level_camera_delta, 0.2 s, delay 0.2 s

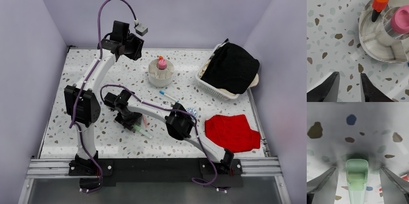R -70 932 355, 2 100 0, 56 -1 83, 48. L -57 717 655, 49 62 61, 78 0 -63, 22. Camera 945, 2 88 47, 100 -3 0

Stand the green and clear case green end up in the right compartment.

R499509500499499499452 L500500500500500500499
